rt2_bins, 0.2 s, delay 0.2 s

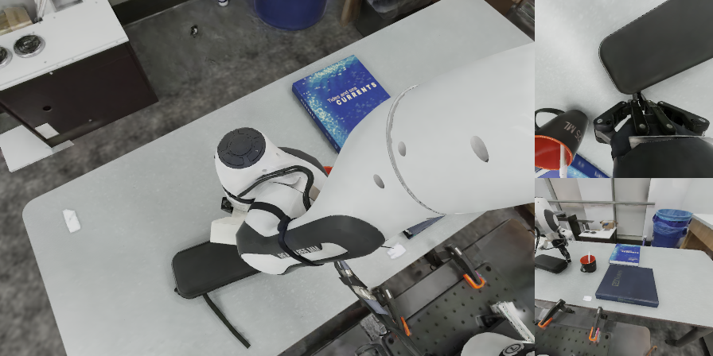R 514 234 27, -1 0 -100, 61 79 -1, 6. Camera 314 316 768, 33 -20 -92, -52 -85 0

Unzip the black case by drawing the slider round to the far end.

0 125 124 128 128 128 126 255
